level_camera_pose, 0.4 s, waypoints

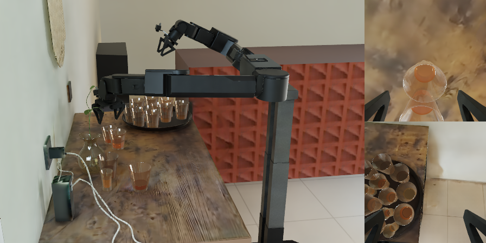R -111 428 2229, -62 77 -15, -23 0 97, 98. L -319 624 1742, -13 98 14, 73 -1 68, 82. Camera 737, 0 34 94, 100 0 0
R472607807438577485477500597098 L420656686487598514573499568082

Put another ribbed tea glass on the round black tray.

R472607807438577485477500597100 L420667686488598514573499568082
